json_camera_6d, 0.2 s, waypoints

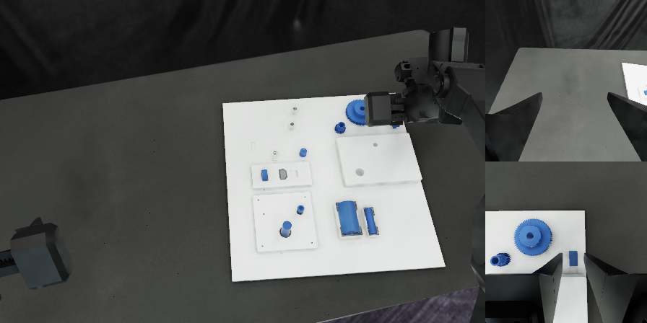R 320 -97 827, -2 3 100, 100 -6 2, 27. L -284 86 474, -16 -38 91, 97 -22 8, 86. Camera 749, -1 -45 -89
{"right": {"position": [0.320, -0.097, 0.827], "rotation": [-0.058, -0.998, 0.030, 0.998, -0.057, 0.022], "gripper": 0.027}, "left": {"position": [-0.284, 0.086, 0.474], "rotation": [-0.172, -0.898, -0.404, 0.972, -0.222, 0.080], "gripper": 0.086}}

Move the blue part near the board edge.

{"right": {"position": [0.320, -0.096, 0.831], "rotation": [-0.064, -0.998, 0.028, 0.998, -0.063, 0.025], "gripper": 0.027}, "left": {"position": [-0.284, 0.086, 0.474], "rotation": [-0.172, -0.898, -0.405, 0.972, -0.222, 0.080], "gripper": 0.086}}
